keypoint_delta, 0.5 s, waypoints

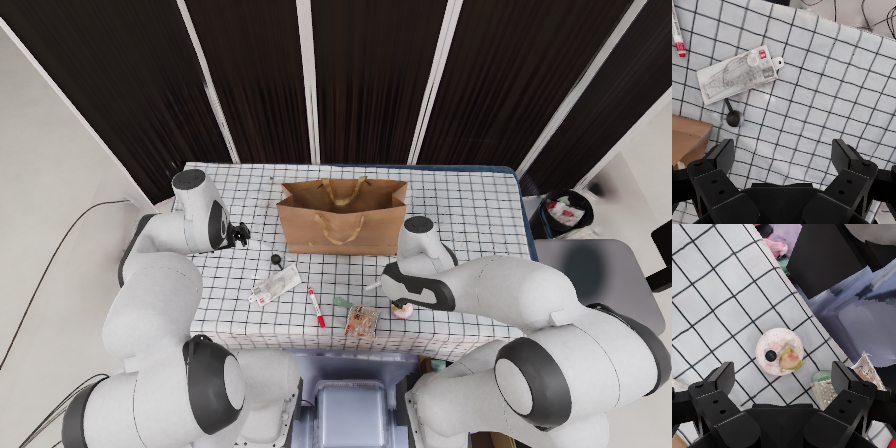R 206 1056 359, 5 98 -21, -64 -13 -76, 85. L -328 932 468, -2 100 1, -97 -2 -24, 85. Camera 1182, -1 86 50, 100 1 0

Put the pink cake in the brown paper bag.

R496503501503501505496502499 L498506497507501505500497497
